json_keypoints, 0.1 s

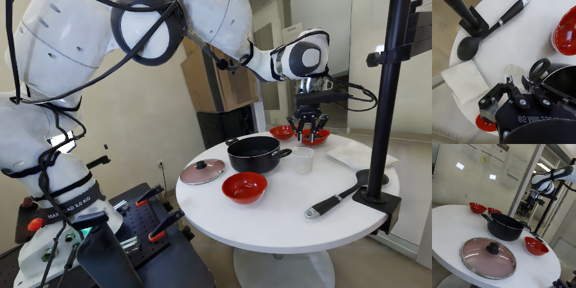R 694 -248 142, -9 6 -99, -61 78 10, 32. Camera 128 -522 399, 51 80 -33, 77 -59 -23
{"arm": {"points": [705.5, -254.7, 261.5, 710.4, -268.3, 139.5, 678.4, -227.6, 144.8]}}

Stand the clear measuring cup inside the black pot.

{"arm": {"points": [722.2, -267.2, 255.1, 729.2, -276.3, 132.9, 696.4, -237.1, 138.9]}}
